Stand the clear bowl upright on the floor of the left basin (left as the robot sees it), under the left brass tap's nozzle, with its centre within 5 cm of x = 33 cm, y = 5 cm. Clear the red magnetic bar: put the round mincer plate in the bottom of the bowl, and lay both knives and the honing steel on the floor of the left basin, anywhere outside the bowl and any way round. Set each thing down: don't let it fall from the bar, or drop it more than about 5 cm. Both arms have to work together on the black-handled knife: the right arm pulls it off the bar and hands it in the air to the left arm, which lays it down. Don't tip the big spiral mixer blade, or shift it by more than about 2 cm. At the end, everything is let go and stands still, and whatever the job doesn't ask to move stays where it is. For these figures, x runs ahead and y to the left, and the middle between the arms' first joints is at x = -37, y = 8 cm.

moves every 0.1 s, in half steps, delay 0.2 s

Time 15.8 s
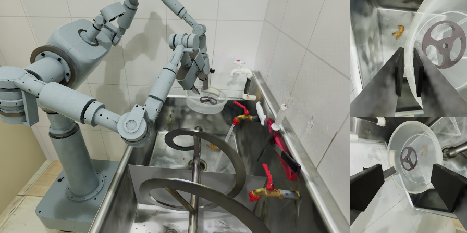C535 R537608464540576551454565439072e478594355 L554639518513598489497489401012e475510540

R526470377503512490500 L546614516511480505490e568598495
R526472375503514490500 L536620498509480505490
R528480375505514487500 L525622485506480503490
R532486374503512488500 L518624474504480502490
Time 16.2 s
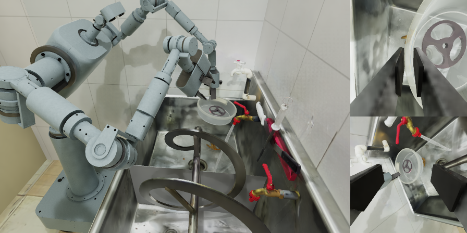C535 R542601438551571548454570445072e470594335 L565662522511599498515497401012e487530536

R536494374503514488500 L511622467502482502490e533606485
R540500375503516486500 L504622461502482500490e527606491
R542508375502516484500 L498620458500482498490
R544516377502516484500 L491620455498484498490
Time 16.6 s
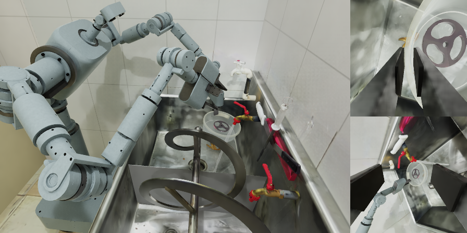C535 R549599413562564545457576451072e457596318 L569687515511599502530499405012e493553531

R546526381502516484500 L485616451494486497490
R549532383502516482500 L479614448491486495490
R549536387502516482500 L468608443489488493490
R549536389502516482500 L460604440487490491490
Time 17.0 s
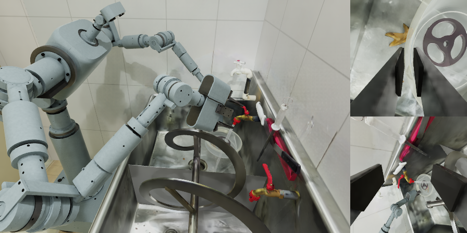C535 R559602389576552539465583458072e443601307 L568711505515599500542494409012e495573529

R549540389500516484500 L454600438485490491490
R549544389502516484500 L452598439485492489490
R556538398502516484500 L456588442489494491490
R563540409501514486500 L464578443491496493490
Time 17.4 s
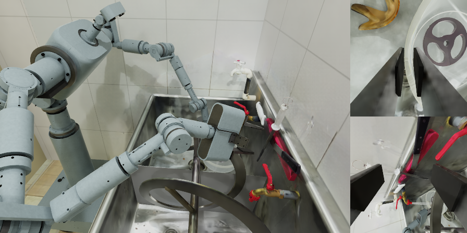C535 R571608365587539531473589463072e432607302 L560732491525596491548479415012e494588529

R566536453501508492500 L481562452495498492490
R565532489502504498500 L490550463501500494490
R547518505 L494534479
R527510509 L493524493
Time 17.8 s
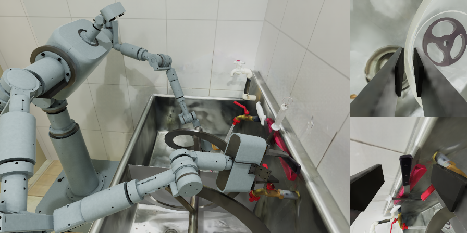C535 R585616352591533524477591465072e432612304 L556744480531594489548474416013e491602529

R513506505 L498512500e500526524
L498508500e505522528
hold
hold
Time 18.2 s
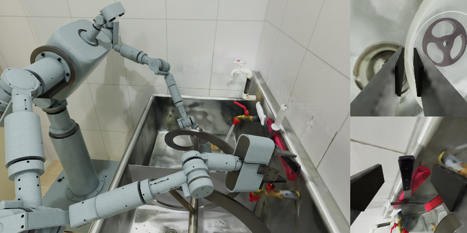C535 R589618353591533524476591466072e436614307 L556748479531594488548474416013e489609531

hold
hold
R506500501500500500474 L500500500500502500526
R514500501502500500474 L500500500500500500526
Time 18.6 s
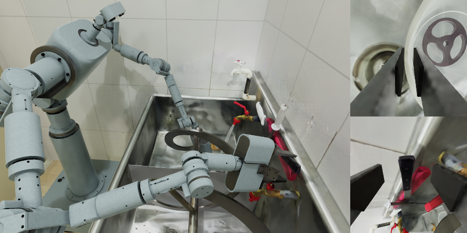C535 R589618353591533524477591466072e437614308 L556748479531594488548474417013e489610533

R527504505502500498490 L500500500500500500515
R535508507 Le504514522
R531508509 Le505516526
R527508509
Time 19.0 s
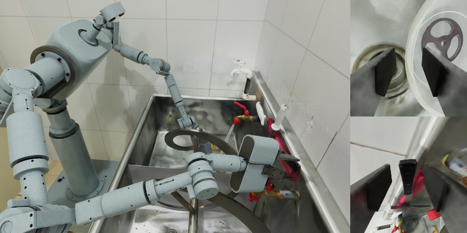C535 R594619354592532524477591466048e439615310 L557747478532594488547473416038e490611533

R517506506
R510504503
R504502502 Le502516520
Le502514518
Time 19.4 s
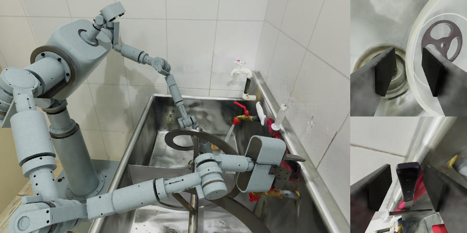C535 R598620355592532524477591466048e443615313 L557747479532594488548473416038e490612536

hold
hold
hold
hold
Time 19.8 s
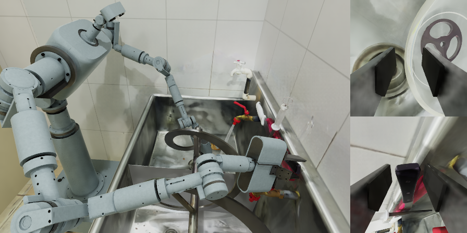C535 R598620355592532524477591466048e443615314 L557747479531594488548473416038e490613537

hold
hold
hold
hold
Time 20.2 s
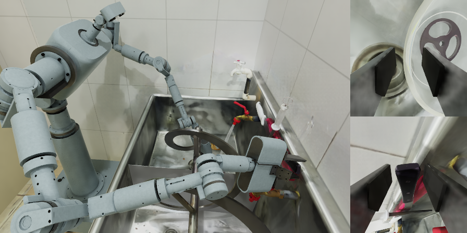C535 R598620355592532524477591466048e443615314 L557747478532594488547473416038e490613538

R500500502500500500460 L498490504500500500517
R500498500500500500460 L495482509500500500517
R500500500500500500471 L492460517500500502500
R500500500500500500473 L494438525e541430546
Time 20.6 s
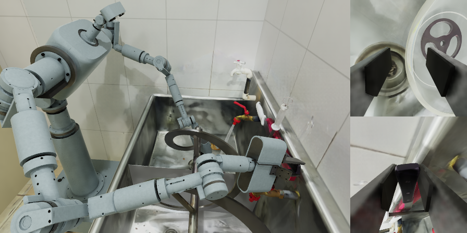C535 R598620355592532524477591466029e443615314 L556746479531594488548473417055e493609540

R488496501500500500473 L503422530497492506500e542428560
R478490502500500500473 L514412535493484513500
R455482509 L519410530493478515500
R433474515500502504490 L531406525492474517500
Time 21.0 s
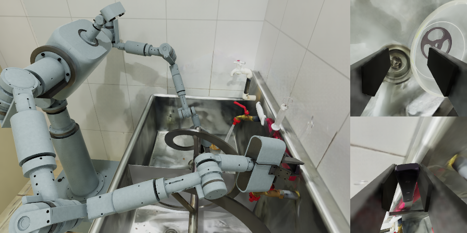C535 R596619355592532524477591465029e441615312 L555731486527596487555474420055e500595549

R433462537501502510490 L520406516493474515500e516444543
R441452558502502516490 L513404511495472511500
R451446571502504518490 L507402507497470510500
R456444581504504520490 L502404504501470508500
